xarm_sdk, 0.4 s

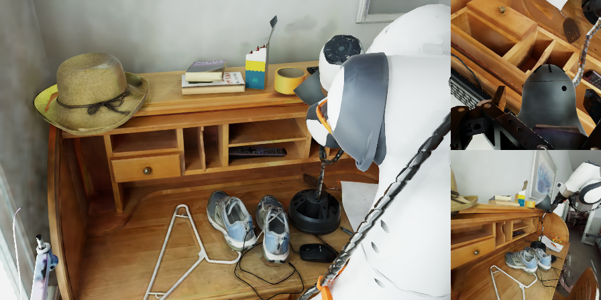R 596 -261 418, 58 -41 -70, -7 84 -54, 89. Camera -271 269 908, 82 -20 -54, -24 -97 0
arm.set_servo_cartesian([595.8, -260.9, 418.2, -142.4, 27.5, -155.8])
arm.set_gripper_position(850)

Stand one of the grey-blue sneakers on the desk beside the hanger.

arm.set_servo_cartesian([579.7, -251.0, 433.3, -142.6, 27.6, -156.0])
arm.set_gripper_position(846)
